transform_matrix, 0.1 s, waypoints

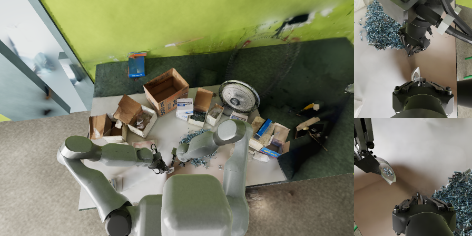R 326 -49 14, 0 0 -100, 95 -30 0, 13. L 270 45 72, -5 -48 -88, -93 -29 21, 1. Camera 42 9 1288, 45 -2 -89, -1 -100 1
right matrix: 0.302 0.953 0.004 0.326 0.953 -0.302 0.004 -0.049 0.005 0.003 -1.000 0.014; gripper: 0.013
left matrix: 0.351 -0.935 -0.049 0.270 -0.829 -0.286 -0.481 0.045 0.435 0.210 -0.876 0.072; gripper: 0.001

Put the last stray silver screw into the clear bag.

right matrix: 0.304 0.953 0.001 0.325 0.953 -0.304 0.003 -0.049 0.004 0.000 -1.000 0.010; gripper: 0.015
left matrix: 0.351 -0.935 -0.050 0.269 -0.828 -0.285 -0.482 0.044 0.437 0.211 -0.874 0.072; gripper: 0.000
